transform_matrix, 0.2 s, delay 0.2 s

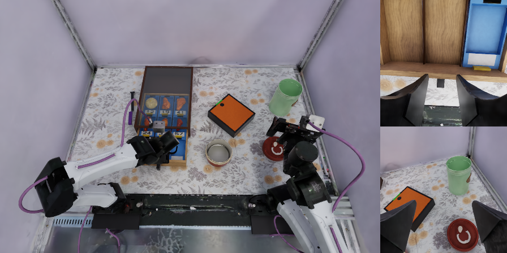R 226 -318 291, 98 -22 -3, -22 -97 -10, 87. L 178 150 97, 52 4 -85, 2 -100 -4, 44. Camera -174 -3 966, 49 3 -87, 1 -100 -2
right matrix: 0.003 -0.221 0.975 0.226 -0.106 -0.970 -0.219 -0.318 0.994 -0.103 -0.026 0.291; gripper: 0.087
left matrix: 0.852 0.018 0.523 0.178 -0.006 -0.999 0.044 0.150 0.523 -0.041 -0.851 0.097; gripper: 0.044

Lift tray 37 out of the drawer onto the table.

right matrix: 0.002 -0.220 0.975 0.226 -0.106 -0.970 -0.219 -0.318 0.994 -0.103 -0.026 0.292
left matrix: 0.837 -0.014 0.547 0.242 -0.018 -1.000 0.001 0.130 0.547 -0.011 -0.837 0.097
